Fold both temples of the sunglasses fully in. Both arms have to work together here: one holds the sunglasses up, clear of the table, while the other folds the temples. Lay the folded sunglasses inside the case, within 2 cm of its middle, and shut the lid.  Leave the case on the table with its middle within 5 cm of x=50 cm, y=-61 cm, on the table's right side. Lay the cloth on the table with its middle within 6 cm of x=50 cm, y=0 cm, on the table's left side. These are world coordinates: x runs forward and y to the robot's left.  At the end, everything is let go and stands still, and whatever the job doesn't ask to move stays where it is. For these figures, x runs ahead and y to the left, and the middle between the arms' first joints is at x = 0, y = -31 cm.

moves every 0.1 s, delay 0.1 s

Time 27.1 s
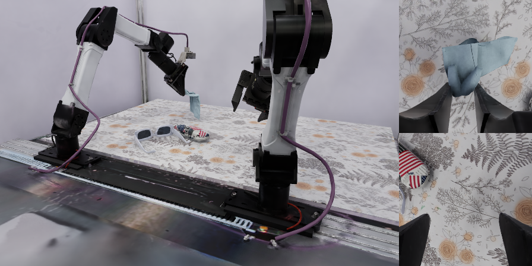C520 R534567481486558581594533493078 L481570565567571521538491408023

R479484526508485494500 L470474521510498494490
R477484528508484494500 L471475520510499494490
R472486531508482493500 L468476520510499495490
R466490533507479493500 L463483518509499496490
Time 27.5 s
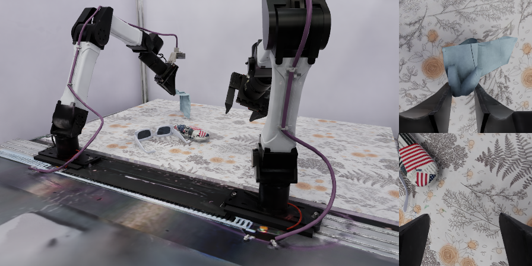C520 R528568484479558578595530503078 L472570570566571526544491410023

R464493533507478492500 L459489516509498497490
R470490530507481493500 L467491510509500498490
R469490531508480493500 L473497502508502499490
R468490530507479493500 L476500499509503500490
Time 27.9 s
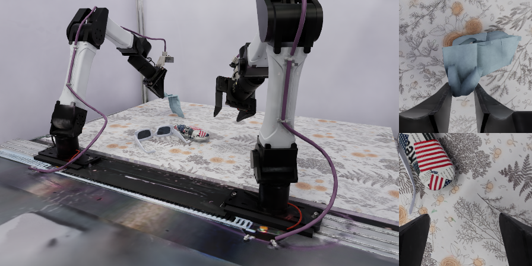C520 R518572491468561572595523522078 L458575574563572529550491414023

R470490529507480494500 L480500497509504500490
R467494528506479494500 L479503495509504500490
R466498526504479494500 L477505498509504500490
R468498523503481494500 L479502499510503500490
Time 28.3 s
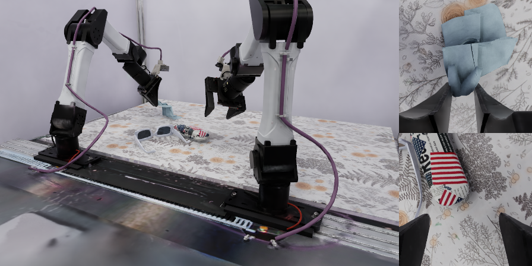C520 R509573498459562567590517539078 L452583570560575526550490414023

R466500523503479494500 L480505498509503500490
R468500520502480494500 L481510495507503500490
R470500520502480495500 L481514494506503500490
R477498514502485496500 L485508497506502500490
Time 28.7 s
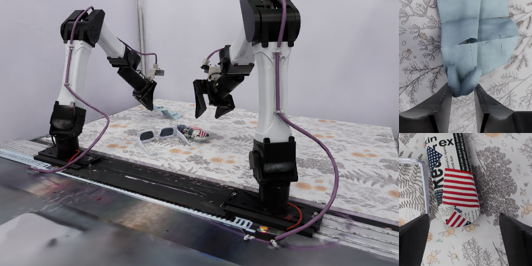C520 R500576505452564560583512554078 L446588568560575526549492413023

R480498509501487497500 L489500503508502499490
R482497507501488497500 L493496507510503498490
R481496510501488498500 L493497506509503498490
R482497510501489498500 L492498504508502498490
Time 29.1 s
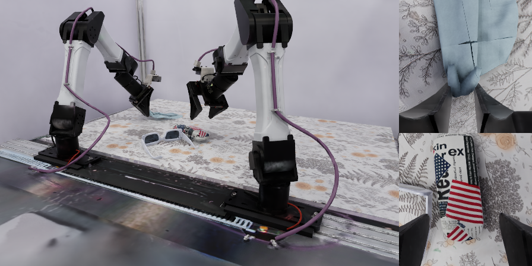C520 R496578507449566554578509562078 L443592566559577526549491413023

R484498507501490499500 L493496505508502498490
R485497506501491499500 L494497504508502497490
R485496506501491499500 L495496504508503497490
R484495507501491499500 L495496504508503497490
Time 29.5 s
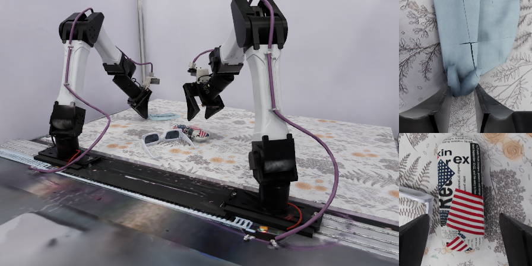C520 R493579509447568551574508567078 L442595565559577526549492413023

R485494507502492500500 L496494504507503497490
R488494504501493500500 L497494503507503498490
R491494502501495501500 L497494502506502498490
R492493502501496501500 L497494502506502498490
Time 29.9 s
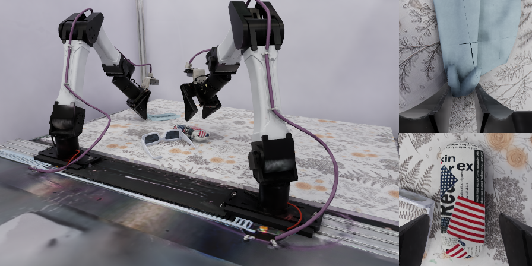C520 R491580510446569548571507570078 L441595566559576528549494413023

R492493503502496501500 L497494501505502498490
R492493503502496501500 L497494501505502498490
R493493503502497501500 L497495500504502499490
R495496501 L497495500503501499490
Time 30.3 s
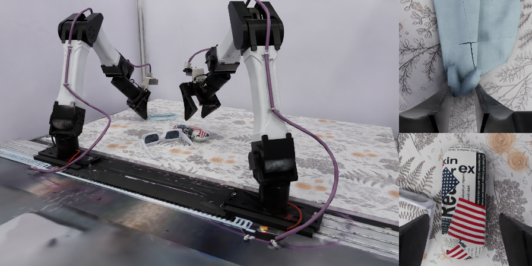C520 R490579510445568548570506571078 L441595566561574529547495412023

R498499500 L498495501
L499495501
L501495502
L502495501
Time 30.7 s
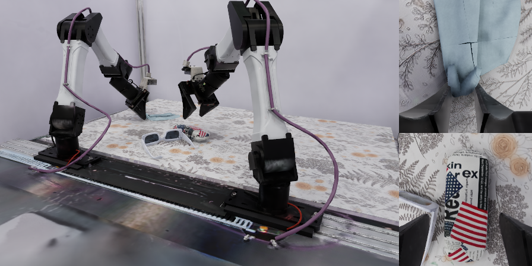C520 R489578510443568547568506573078 L440595566561574529547496412023

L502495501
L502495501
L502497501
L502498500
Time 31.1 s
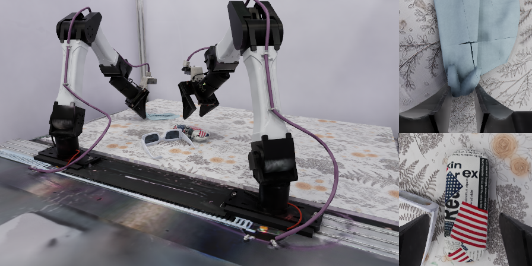C520 R489578510443568547568507573078 L440594566561573530547497412023

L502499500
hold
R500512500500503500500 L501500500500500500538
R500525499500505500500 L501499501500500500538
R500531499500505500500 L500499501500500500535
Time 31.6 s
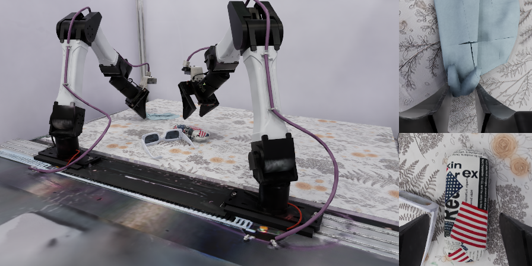C520 R489578511443567548568506573078 L440594566561573530547497412041

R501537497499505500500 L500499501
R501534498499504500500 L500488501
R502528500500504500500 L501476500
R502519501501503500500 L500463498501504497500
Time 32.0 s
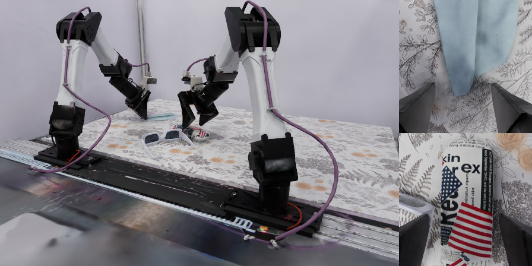C520 R489586510444568547570507572078 L440594566561573530547497412060

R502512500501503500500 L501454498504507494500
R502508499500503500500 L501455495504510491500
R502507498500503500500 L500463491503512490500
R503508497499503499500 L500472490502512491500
